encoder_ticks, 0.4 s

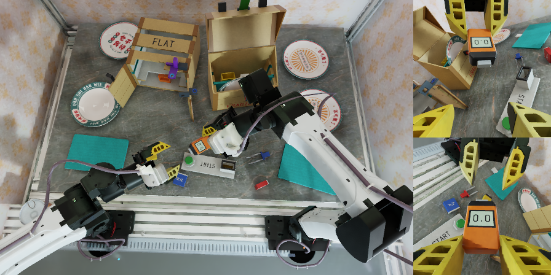R joints 31 86 74 -56 -50 -100, 211 -27 222, -20 78 -60, 70 54 48, 33. L joints -46 32 15 4 6 29, 172 78 190, 55 -80 -24, -80 -42 -42, 53. Camera 10 -29 844, 32 2 -95, 3 -100 -1
2397,3032,2887,1409,1483,911,33,1520,2418,2220,2090,2113,2378,53

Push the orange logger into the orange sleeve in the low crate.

2380,3029,2873,1479,1380,985,0,1531,2400,2224,2152,2142,2392,53
